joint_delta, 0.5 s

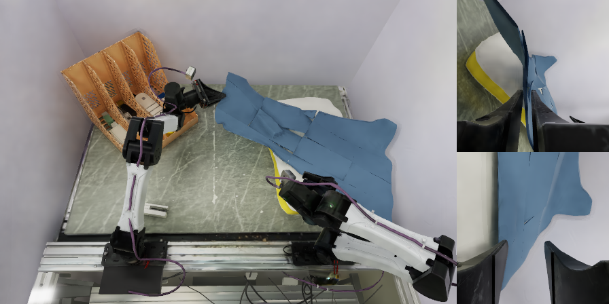R joints 54 45 33 -58 55 -25, 184 -303 167, 78 -33 -53, 50 -19 85, 45. L joints -12 146 100 54 52 -75, 559 31 166, 44 -89 11, -37 -7 93, 12. Camera -182 40 963, 52 -3 -85, -1 -100 4

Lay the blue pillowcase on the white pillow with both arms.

R551490558362405573500 L501502501499509503488
